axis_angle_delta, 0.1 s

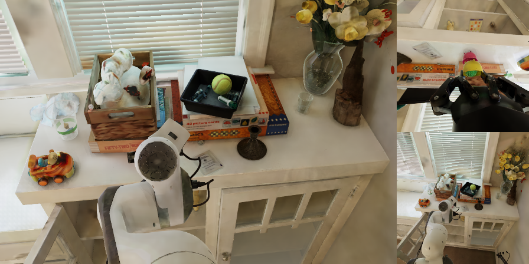R 696 -98 481, 70 -9 -71, 14 99 0, 56. Camera 84 -11 1170, 67 -23 -71, -33 -94 0

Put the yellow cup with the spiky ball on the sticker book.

position: -4.6 0.3 0.1; rotation: -0.43 -0.17 -0.89 0.4; gripper: 1.6
